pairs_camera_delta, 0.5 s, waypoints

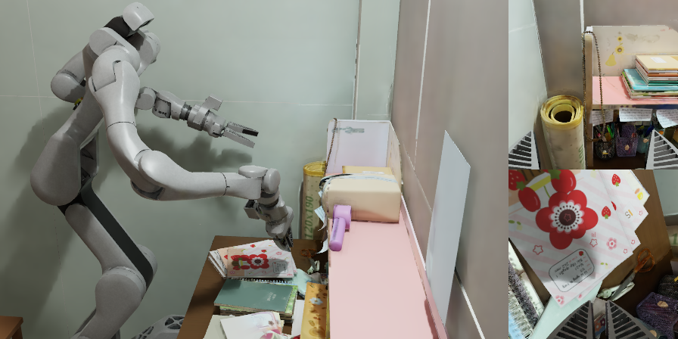R 107 243 1920, 26 65 72, 41 -75 52, 13. L -3 -108 2132, 93 36 3, -10 34 -93, 119. Camera 1023, 0 -94 -34

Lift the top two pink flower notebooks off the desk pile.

R: position x=+49 y=+28 z=+52 rotation rx=-10.8 ry=-25.6 rz=-17.2 grip=-9
